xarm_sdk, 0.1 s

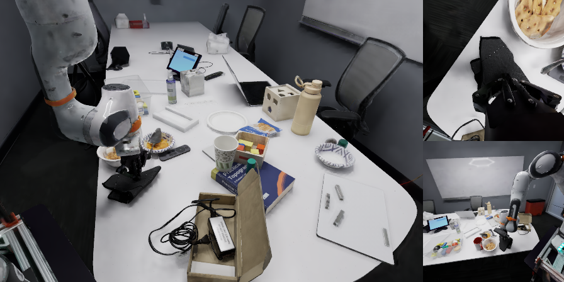R 397 243 35, 1 3 -100, 97 23 1, 9. Camera 125 -336 634, 61 53 -59, 67 -74 3
arm.set_servo_cartesian([397.2, 242.8, 35.4, 179.3, -1.4, 103.0])
arm.set_gripper_position(90)

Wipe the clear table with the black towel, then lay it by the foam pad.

arm.set_servo_cartesian([361.5, 227.9, 28.6, 180.2, -1.0, 102.9])
arm.set_gripper_position(0)
